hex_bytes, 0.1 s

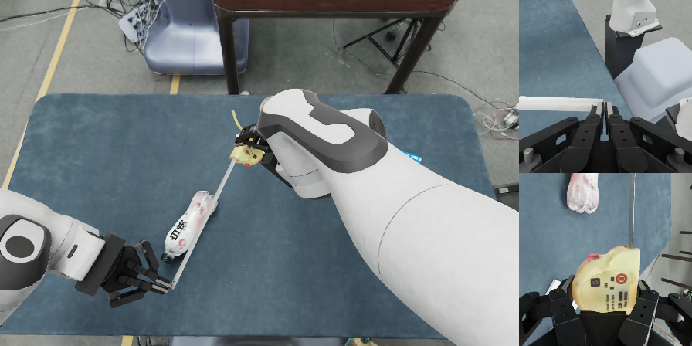R -28 675 350, -65 71 26, -66 -70 27, 61. L -200 656 45, 66 70 -27, -38 0 -92, 3. Camera 868, -1 92 40, 100 1 0

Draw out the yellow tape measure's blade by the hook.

800800800800800800C2E800800800800800800F85
